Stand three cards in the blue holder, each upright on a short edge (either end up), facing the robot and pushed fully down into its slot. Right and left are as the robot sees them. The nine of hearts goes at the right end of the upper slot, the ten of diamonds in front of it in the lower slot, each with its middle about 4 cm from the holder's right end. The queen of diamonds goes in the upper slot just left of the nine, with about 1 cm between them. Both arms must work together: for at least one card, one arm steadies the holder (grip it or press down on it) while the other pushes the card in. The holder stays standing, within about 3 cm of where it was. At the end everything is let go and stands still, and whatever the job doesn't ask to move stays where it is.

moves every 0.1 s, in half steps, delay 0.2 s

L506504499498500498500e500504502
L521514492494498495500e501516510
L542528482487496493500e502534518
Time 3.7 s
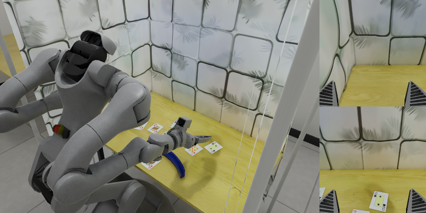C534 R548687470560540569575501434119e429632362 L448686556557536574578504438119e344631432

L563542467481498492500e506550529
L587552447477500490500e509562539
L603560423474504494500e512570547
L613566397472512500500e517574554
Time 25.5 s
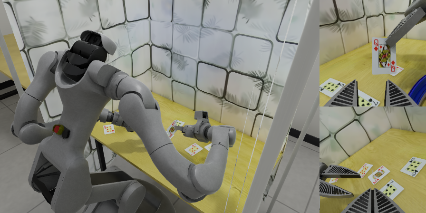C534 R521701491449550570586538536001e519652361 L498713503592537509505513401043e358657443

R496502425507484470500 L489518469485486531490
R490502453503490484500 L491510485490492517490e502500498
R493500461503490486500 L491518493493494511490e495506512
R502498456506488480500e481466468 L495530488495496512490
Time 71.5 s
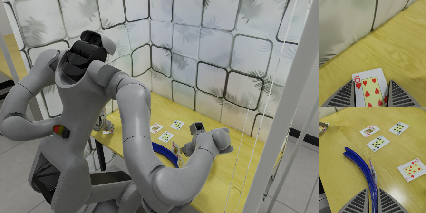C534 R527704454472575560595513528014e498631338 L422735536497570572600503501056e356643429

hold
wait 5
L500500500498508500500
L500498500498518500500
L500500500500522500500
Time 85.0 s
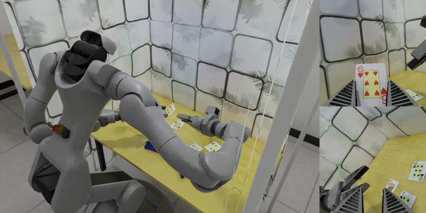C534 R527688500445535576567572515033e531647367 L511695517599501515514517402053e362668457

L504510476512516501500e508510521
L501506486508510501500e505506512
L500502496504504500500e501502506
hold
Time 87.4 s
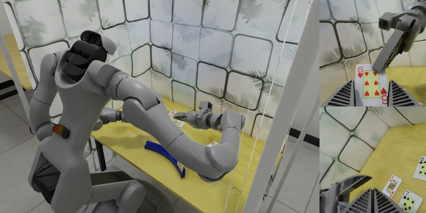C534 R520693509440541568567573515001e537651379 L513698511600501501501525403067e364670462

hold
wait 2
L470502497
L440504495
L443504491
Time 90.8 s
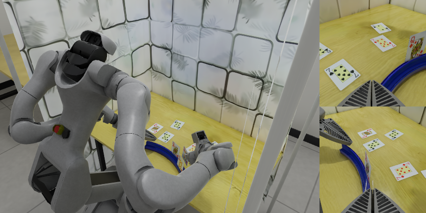C534 R531705449478570568595500532001e488627335 L495722493578561513514503401000e360655438

R486508499
R492504499
R496502500
R496502500
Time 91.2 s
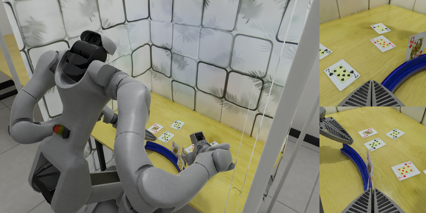C534 R530705449477570568595500532001e487626335 L495722493578561513514503401000e359655438

R496502500
R496502500
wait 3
R498504498 L492508497
R498508498 L486516495
R500508498 L483520492
R502506496 L491512493
R502504498 L494508495
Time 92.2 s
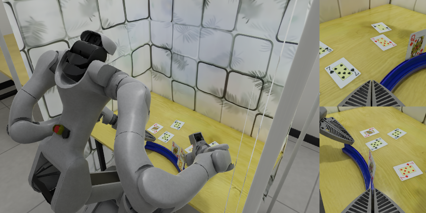C534 R529707448477570568595500532001e487626335 L493724493578561513514503401000e358654438

R502504498 L494508497
R504506498 L492510497
R504506500 L492510497
R504506500 L494508497
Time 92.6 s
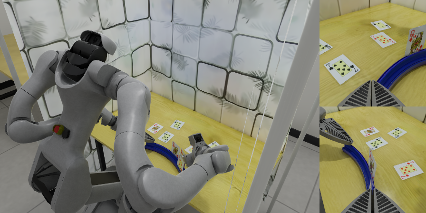C534 R529708448477570568595500532001e487626335 L492725493578561513514503401000e357653438

R504506500 L496506498
R504506500 L496506498
R504506500 L496506498
R504506500 L496506498
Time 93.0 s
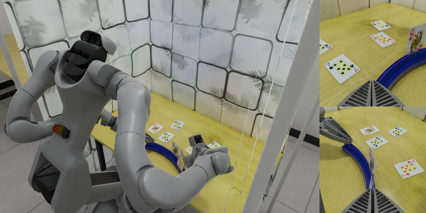C534 R529709448477570568595500532001e487627335 L492725493579560513514503401000e357653438

R504506500 L496506498
R504504500 L496506498
L496506498
L496506498
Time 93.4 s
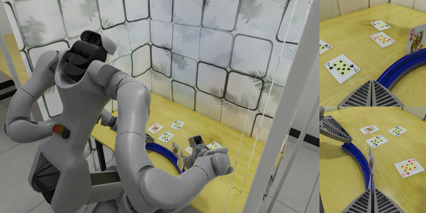C534 R529710448477570568595500532001e487627335 L492725493579560513514503401000e357653438

L496504498
L496504498
L496506498
L496506498
L496504498
L496504498
L498506498
L498504498
L496504498
L496506500
R498502504494500499500 L498506498
R497506508486500497500 L498504498
R497508510484500495500 L496504498
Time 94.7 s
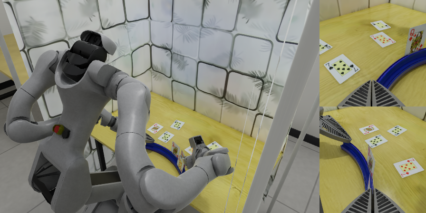C534 R529710449477572566595500532001e489627335 L492725492579560513514503401000e357653438

R495508508484500495500 L496506500
R498504504490500497500 L496506500
R498506502490498497500 L496504498
R500508502490500497500 L498504498
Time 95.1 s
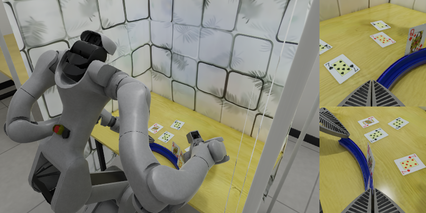C534 R529712451479577560595500532001e493626335 L492725492579560513514503401000e357653438

R500506500494500497500 L498504500
R502504496 L496506500
R502502496 L496506500
R502502496 L498504498
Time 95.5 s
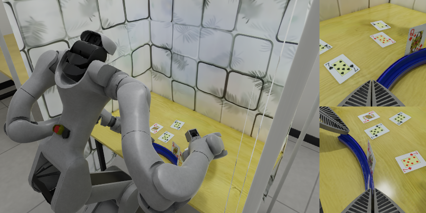C534 R529713451480580557595500533001e495625336 L492725492579560513514503401000e357653438

R502502496 L498504498
R502502496 L496506500
R500502496 L496506500
R500502496 L496504500
L496504500
L498504500
L496506500
L496506500
L498504498
L496504500
L496506500
R500502496 L498504500
R503504494 L496504500
R503504494 L496506500
R503504494 L498504500
R501504494 L496504500
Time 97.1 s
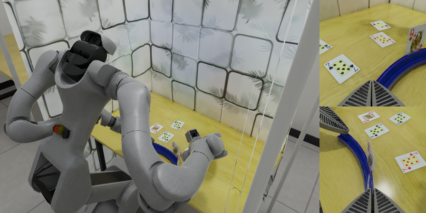C534 R529713451480580557594500533001e495625336 L492725492579560513514503401000e357653438

R501504494 L496506500
R501504494 L498504500
R503504494 L496504500
R502504496 L496506500
R500504496 L498504500
R501504494 L496504500
R501504494 L496506500
R500504496 L498504500
R500504496 L496504500
R500504496 L496506500
R500502496498500500508 L498504500
R500500496498500500508 L498504500
R503474488498502500507 L496494500
R506448482 L496482498
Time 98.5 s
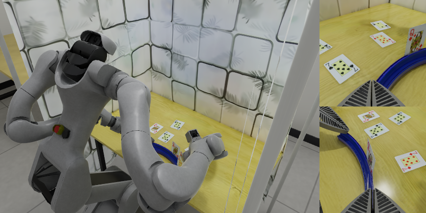C534 R529713450481580557595500533006e494625335 L492725492579560513514503401000e356652438

R500440478500500502511 L494456499500500500525
R500440476500500502510 L492436499500500500525
R503426470500500502540 L490432501500500500540
R505414464500500502540 L490432501500500500529
